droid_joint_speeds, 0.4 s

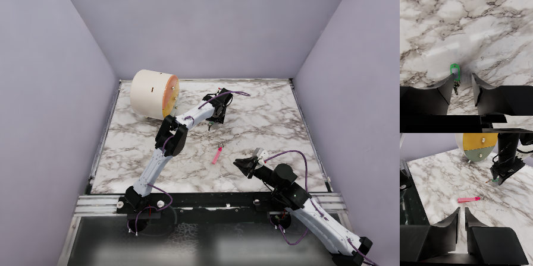R joints 40 2 0 -3 -12 -1, 156 -125 120, 61 79 -10, 79 -61 0, 13. L joints -42 145 128 -46 -11 -24, 441 -52 20, 46 -12 -88, -25 -97 0, 44. Camera -113 44 852, 49 -1 -87, -1 -100 0

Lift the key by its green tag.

[0.00, 0.00, 0.00, 0.00, 0.00, 0.00, 0.87, 0.06, -0.28, -0.43, -0.17, 0.38, -0.04, 0.50]
